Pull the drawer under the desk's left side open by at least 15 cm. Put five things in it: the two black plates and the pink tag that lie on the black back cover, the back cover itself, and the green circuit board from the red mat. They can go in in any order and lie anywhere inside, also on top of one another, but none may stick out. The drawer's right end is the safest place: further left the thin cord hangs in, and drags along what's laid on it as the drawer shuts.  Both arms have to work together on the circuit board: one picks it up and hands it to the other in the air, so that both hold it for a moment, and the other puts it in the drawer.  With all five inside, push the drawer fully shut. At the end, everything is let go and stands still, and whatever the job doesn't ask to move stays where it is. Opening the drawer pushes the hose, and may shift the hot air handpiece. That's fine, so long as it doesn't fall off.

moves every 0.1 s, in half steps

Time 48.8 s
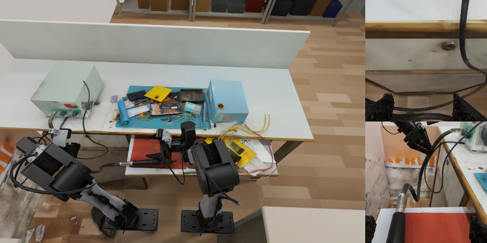C558 R465694341402518503504502600086 L378707350503575566600499496055

hold
hold
hold
hold
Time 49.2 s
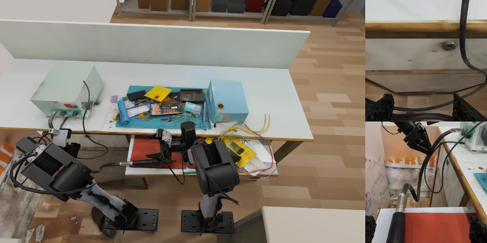C558 R465694341402518503504502600086 L378707350503575566600499496055

hold
hold
hold
hold
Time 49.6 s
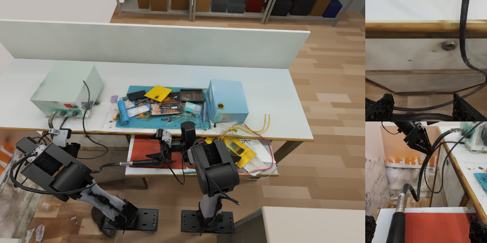C558 R465694341402518503504502600086 L378707350503575566600499496055

done
